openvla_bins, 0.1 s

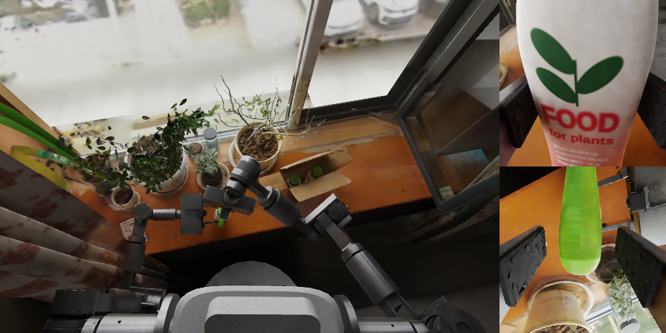R -90 152 1095, -17 29 94, -96 -28 -8, 52. L -113 198 1233, 96 3 28, 5 96 -29, 57. Camera 1309, 1 -42 -91

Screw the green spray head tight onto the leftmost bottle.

128 128 129 128 128 128 139 128 128 128 128 128 128 48
